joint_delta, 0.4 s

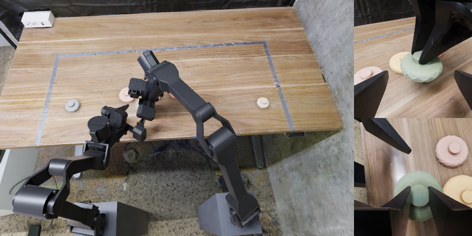R joints 31 129 115 -56 -22 -45, 412 69 105, 8 48 -87, 98 -18 0, 18. L joints -13 95 25 52 21 6, 377 97 98, 78 -56 -29, -58 -82 1, 81. Camera -13 -38 848, 43 -2 -90, -7 -100 -1

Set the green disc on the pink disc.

R500500501500500501495 L487562536533502498499
